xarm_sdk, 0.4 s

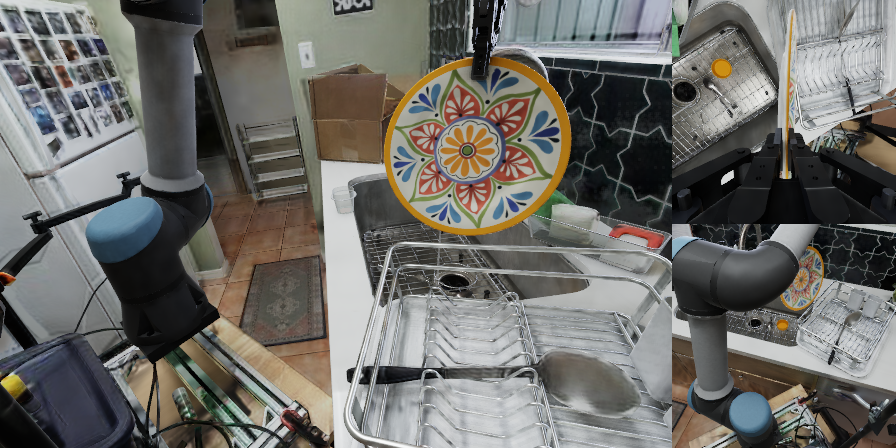R 422 -413 631, -21 2 -98, -95 -25 20, 4. Camera -121 -622 692, 62 63 -47, 66 -74 -13
arm.set_servo_cartesian([421.5, -412.8, 631.2, 168.5, 3.9, -76.3])
arm.set_gripper_position(39)

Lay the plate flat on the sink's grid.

arm.set_servo_cartesian([426.7, -409.0, 637.2, 169.8, 5.1, -79.3])
arm.set_gripper_position(5)
